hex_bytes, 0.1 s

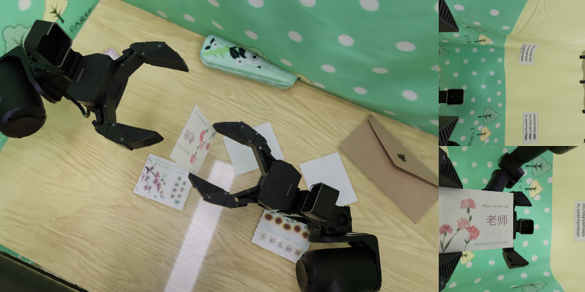R -34 602 151, -90 -14 42, 42 -1 91, 88. L -50 487 190, 92 -25 -29, -30 -1 -95, 108. Camera 765, 0 97 25, 100 0 0

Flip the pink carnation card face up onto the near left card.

7597B18127F975B7ED47D8217ED7B08337AF81B005
